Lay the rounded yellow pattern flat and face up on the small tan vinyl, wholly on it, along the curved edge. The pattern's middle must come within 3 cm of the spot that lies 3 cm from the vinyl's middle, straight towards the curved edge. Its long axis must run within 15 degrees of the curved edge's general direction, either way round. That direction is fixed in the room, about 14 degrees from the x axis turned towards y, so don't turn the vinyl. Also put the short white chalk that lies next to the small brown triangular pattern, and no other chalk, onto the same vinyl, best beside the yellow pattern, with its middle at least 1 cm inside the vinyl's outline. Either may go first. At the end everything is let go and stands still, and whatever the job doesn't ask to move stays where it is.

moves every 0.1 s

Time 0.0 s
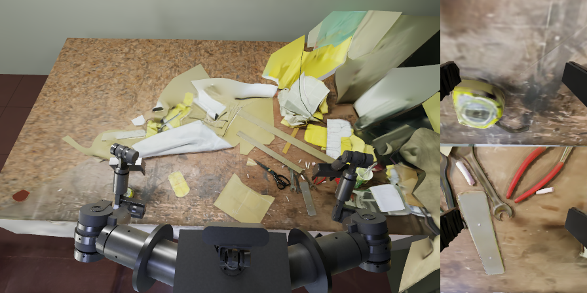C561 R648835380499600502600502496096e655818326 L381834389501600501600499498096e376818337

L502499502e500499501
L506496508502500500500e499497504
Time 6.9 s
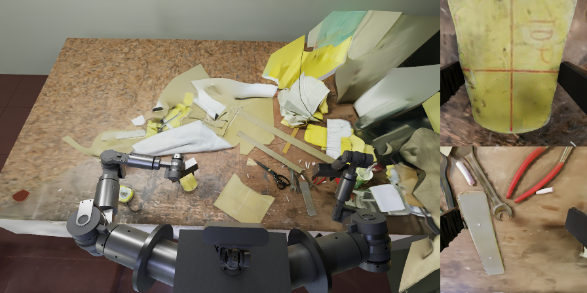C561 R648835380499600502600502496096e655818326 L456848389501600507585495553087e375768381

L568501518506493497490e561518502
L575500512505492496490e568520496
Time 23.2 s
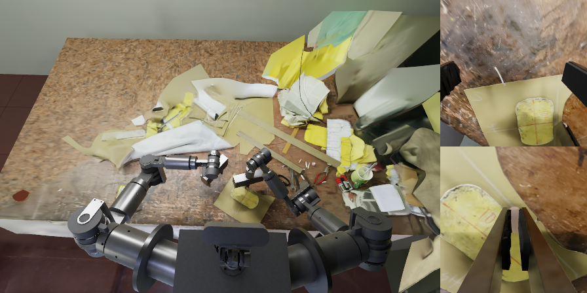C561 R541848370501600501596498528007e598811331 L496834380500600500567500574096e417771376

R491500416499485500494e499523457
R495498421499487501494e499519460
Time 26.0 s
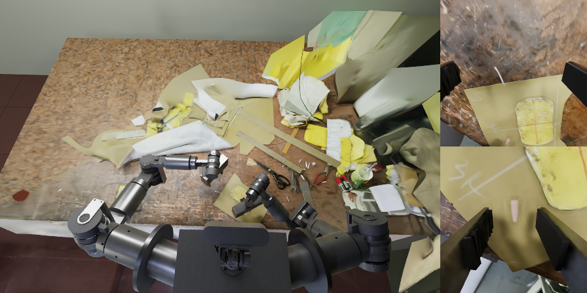C561 R539848338500600500589500546040e599820314 L496834380500600500567500574096e417771376

R537494520498509500500e525504516
R564489533499514500500e546506527
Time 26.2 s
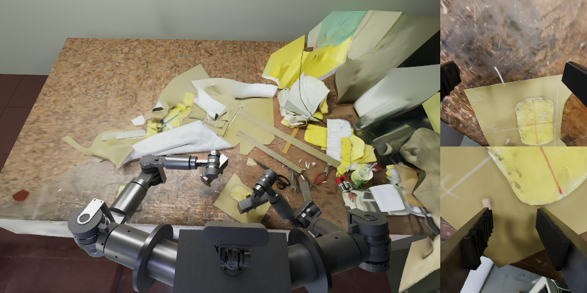C561 R550846342500600498593501538040e606821318 L496834380500600500567500574096e417771376

R578484536501516500500e556504530
R575483531502515499500e554501525
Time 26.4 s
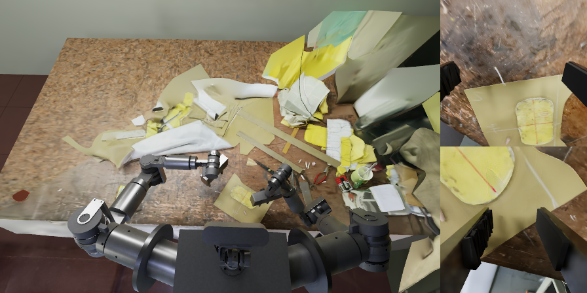C561 R567842349500600499596501527040e617821323 L496834380500600500567500574096e417771376

R549488520502510499500e535499516
R518496508501503500500e514499506
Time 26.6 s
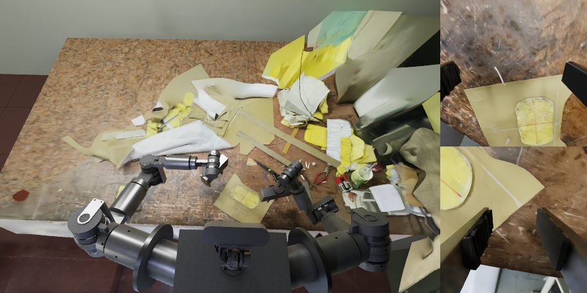C561 R575840352500600500598500521040e624821326 L496834380500600500567500574096e417771376

R503499502
hold
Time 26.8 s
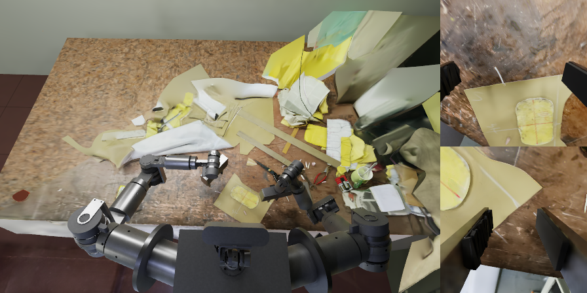C561 R575840352500600500598500521040e624821326 L496834380500600500567500574096e417771376

hold
hold
